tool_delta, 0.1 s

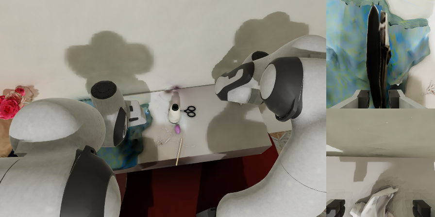R 327 906 552, -1 99 16, 99 -1 14, 78. L -160 825 335, 0 100 0, 97 0 22, 22. Camera 947, 0 89 45, 100 0 0

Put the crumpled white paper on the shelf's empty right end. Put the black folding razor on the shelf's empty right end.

R483506449501497500501 L492543485500500498496
